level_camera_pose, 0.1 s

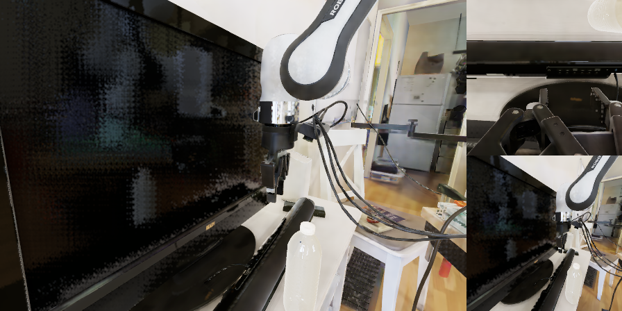R 110 209 517, 4 100 -1, -48 1 -87, 49. Camera 410, 1 22 98, 100 -4 0
R527552379504600499452501413049

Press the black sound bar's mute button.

R536538377504600498449500414088
